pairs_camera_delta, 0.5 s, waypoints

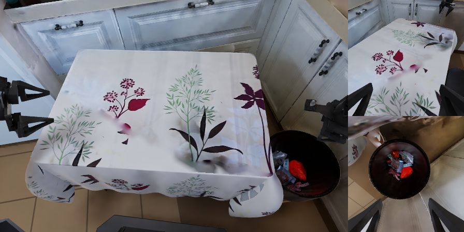R 472 42 679, 1 42 91, 44 -82 37, 69. L -355 -27 600, 85 -11 52, 40 77 -49, 99. Base. Camera 677, -4 -53 -85

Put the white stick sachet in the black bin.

R: position x=-2 y=-13 z=-27 rotation rx=+0.9 ry=+0.6 rz=-0.3 grip=+1 | L: position x=+0 y=+0 z=+0 rotation rx=+0.1 ry=+0.1 rz=+0.0 | base forward=+0 left=+0 turn_left=+0.0
